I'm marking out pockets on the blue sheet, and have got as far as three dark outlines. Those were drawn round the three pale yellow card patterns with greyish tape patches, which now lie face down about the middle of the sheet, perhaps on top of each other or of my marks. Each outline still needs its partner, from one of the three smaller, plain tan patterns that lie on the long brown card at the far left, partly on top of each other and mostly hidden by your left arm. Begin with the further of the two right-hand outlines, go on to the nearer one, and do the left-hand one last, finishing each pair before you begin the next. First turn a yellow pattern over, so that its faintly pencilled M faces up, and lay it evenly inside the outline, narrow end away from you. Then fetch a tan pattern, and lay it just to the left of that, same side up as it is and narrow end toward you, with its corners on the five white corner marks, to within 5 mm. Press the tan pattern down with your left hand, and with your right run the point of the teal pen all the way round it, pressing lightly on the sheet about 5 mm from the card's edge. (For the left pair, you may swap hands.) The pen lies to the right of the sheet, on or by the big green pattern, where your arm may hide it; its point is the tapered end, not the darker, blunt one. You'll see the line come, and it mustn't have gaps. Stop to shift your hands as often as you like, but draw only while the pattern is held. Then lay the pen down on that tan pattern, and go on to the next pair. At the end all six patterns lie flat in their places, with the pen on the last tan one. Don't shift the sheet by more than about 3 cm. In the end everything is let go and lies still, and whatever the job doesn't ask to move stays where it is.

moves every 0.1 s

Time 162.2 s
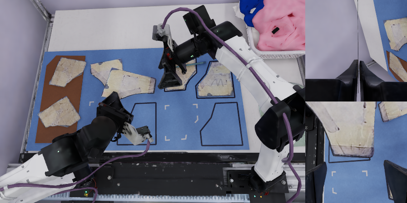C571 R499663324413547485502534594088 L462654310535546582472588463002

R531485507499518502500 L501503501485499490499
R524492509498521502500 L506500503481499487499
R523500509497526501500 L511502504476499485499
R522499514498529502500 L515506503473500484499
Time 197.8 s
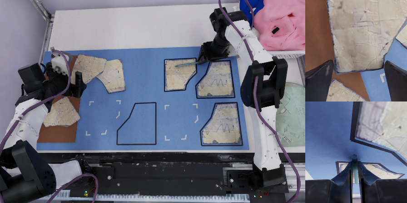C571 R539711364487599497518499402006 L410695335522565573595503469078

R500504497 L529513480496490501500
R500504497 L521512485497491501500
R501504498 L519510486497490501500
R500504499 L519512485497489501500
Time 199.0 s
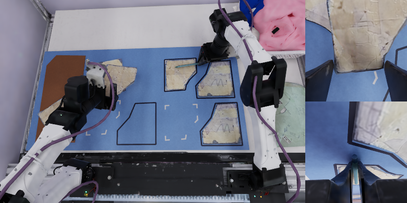C571 R539712363487599495518497402006 L442693321520566572597499474078

L522518479495487503500
L515517483496489503500
L512517485497487503500
L512516486497485504500
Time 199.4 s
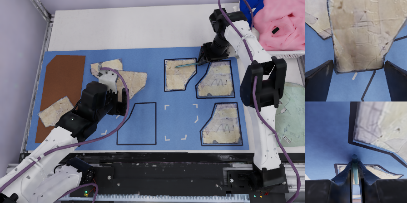C571 R539712363487599495518498402006 L453694315520567571597496476078

L520516483497485504500
L514515487497488504500
L512514492498486504500
L515508495500485504500
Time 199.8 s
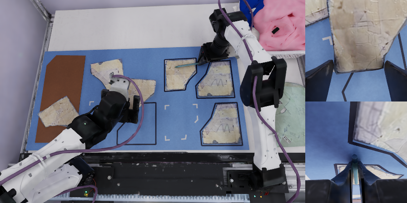C571 R539712363487599495518498402006 L462697308518570569598495479078

L526506492501486504500
L519506494502488504500
L516507496502486504500
L516508496502485504500
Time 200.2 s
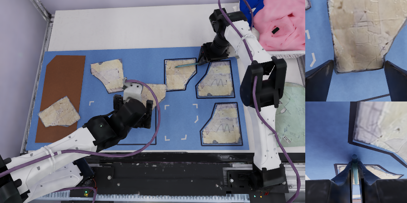C571 R539712363487599495518498402006 L473697303517572568598494481078

L525508493502486504500
L518508495503489504500
L516509495504488504500
L516510495504487504500
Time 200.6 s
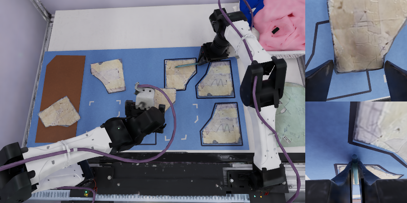C571 R539712363487599495518498402006 L483698298515573567599493485078

L526511493504487505500
L519511495504490505500
L516513497505489505500
L513514498505489505500
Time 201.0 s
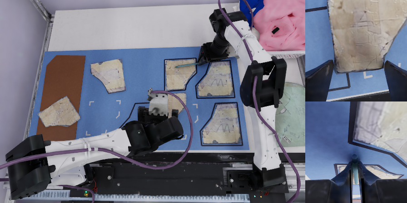C571 R539712363487599495518498402006 L493700293513574566599492489078

L517514497506489505500
L517515496505491506500
L505512501506492506500
L500513505507492506500
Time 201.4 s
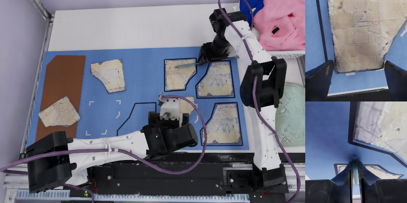C571 R539712363487599495518498402006 L502702289511575565599491493078

L496515507507493506500
L498517506507494507500
L499517506507494507500
L499514507508495506500
